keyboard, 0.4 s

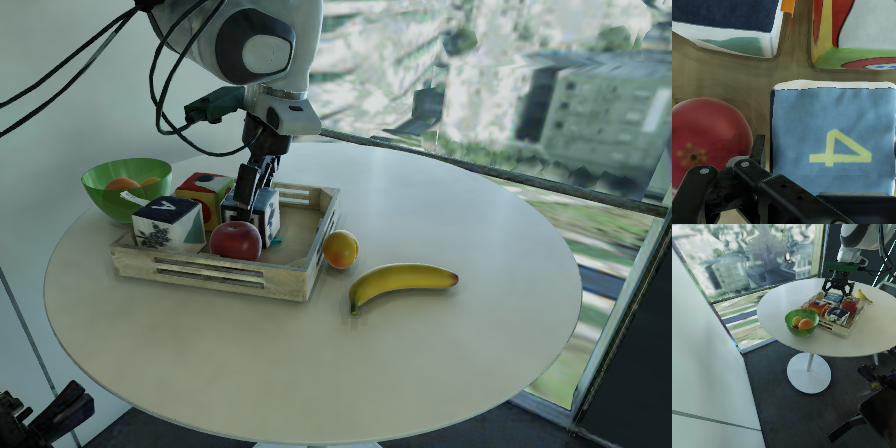R -131 333 636, -24 97 5, 18 0 98, 88. Camera 398, 2 50 87, 100 -3 0

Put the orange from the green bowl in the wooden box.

> d4 r24 s2 x1
